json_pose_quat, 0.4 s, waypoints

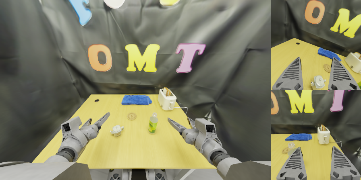R 214 -257 234, 93 1 -36, 1 -100 0, 119. L 225 252 247, 95 -2 -32, 10 -94 33, 119. Base. Camera -118 26 648, 86 -1 -51, -1 -100 1
{"right": {"position": [0.214, -0.257, 0.234], "rotation": [0.001, -0.824, -0.005, -0.566], "gripper": 0.119}, "left": {"position": [0.225, 0.252, 0.247], "rotation": [0.110, 0.802, 0.138, 0.571], "gripper": 0.119}, "base": [0.000, 0.000, 0.000]}

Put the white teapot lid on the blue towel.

{"base": [0.015, 0.000, -0.001]}
